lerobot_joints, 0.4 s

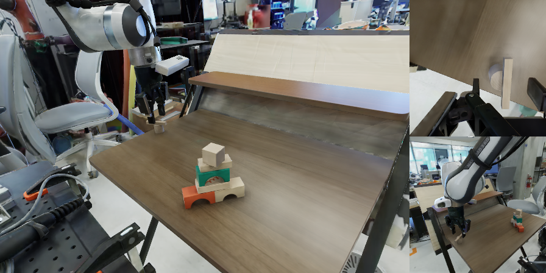R joints 7 50 17 -93 -21 140 -83, 635 263 53, 1 1 -100, -88 -47 -2, 61. Camera 288 -391 334, 56 69 -45, 74 -66 -9
{"j1.pos": 7.2, "j2.pos": 49.9, "j3.pos": 16.9, "j4.pos": -92.5, "j5.pos": -21.2, "j6.pos": 140.0, "j7.pos": -83.3, "grip.pos": 69}

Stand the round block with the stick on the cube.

{"j1.pos": 7.8, "j2.pos": 49.9, "j3.pos": 16.6, "j4.pos": -92.1, "j5.pos": -20.9, "j6.pos": 139.2, "j7.pos": -84.1, "grip.pos": 68}
